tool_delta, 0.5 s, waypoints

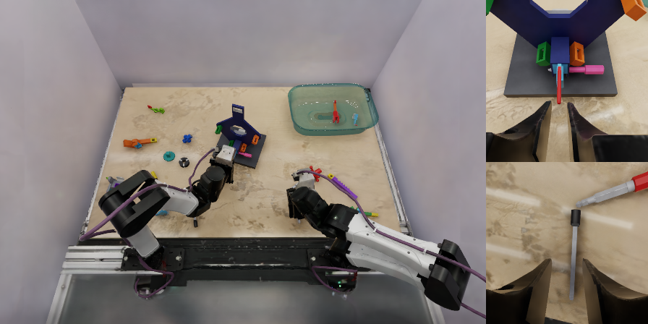R 182 889 331, -19 70 69, 97 3 23, 37. L -48 878 484, 30 27 91, 95 0 -31, 19. Camera 954, 0 87 48, 100 0 0

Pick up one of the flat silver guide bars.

R499508503494501501501 L500500500500500500499
